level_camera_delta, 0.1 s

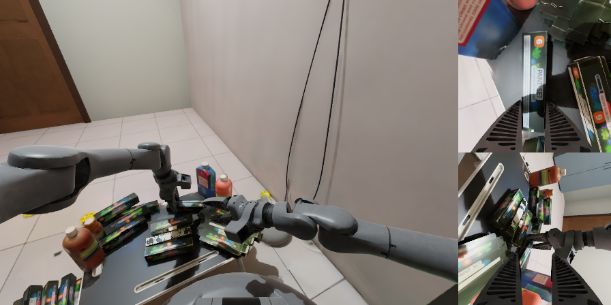R -71 533 448, -75 47 47, -38 -88 27, 62. L -253 681 605, 0 98 19, 4 19 -98, 43. Base. Camera 713, 0 54 84, 100 0 0

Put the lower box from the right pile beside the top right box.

R500500500500500500501 L501475499500500500495 B500500500
